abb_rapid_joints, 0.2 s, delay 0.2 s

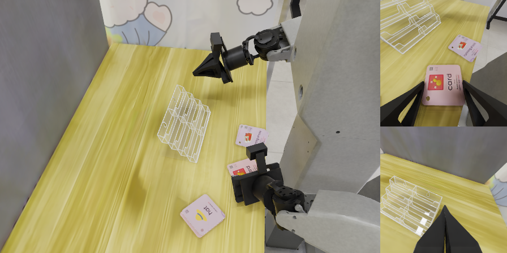R joints 43 -18 6 130 -1 -18 -2, 359 -185 130, 90 19 -39, 27 -95 15, 0. L joints -46 22 -11 -123 -18 12 43, 196 67 16, 32 -72 -62, -91 -42 2, 78. Camera 290 517 740, 8 -63 -77, -99 -12 0
T_ROB_R: MoveAbsJ [43.3,-18.1,5.6,130.0,-0.8,-17.9,-1.6], vmax, fine, tool0;
T_ROB_R: g_MoveTo 0.0;
T_ROB_L: MoveAbsJ [-45.6,22.5,-11.1,-122.5,-18.3,12.3,43.2], vmax, fine, tool0;
T_ROB_L: g_MoveTo 78.1;

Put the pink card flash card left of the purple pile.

T_ROB_L: MoveAbsJ [-45.4,22.6,-11.0,-122.5,-18.1,12.3,43.1], vmax, fine, tool0;
T_ROB_L: g_MoveTo 75.4;
